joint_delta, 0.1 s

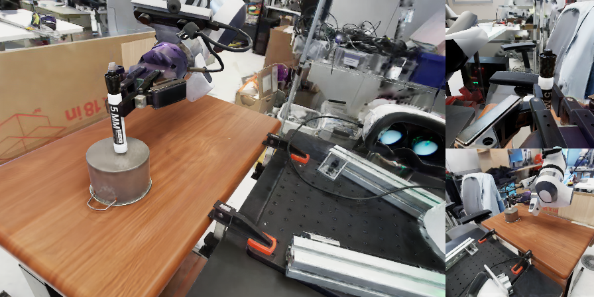R joints -34 47 28 -108 53 99 35, 514 172 146, -21 97 -11, 98 21 -2, 15. Camera 254 402 315, 32 -76 -56, -87 -47 15

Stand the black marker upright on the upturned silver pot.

R500502500505507491492485
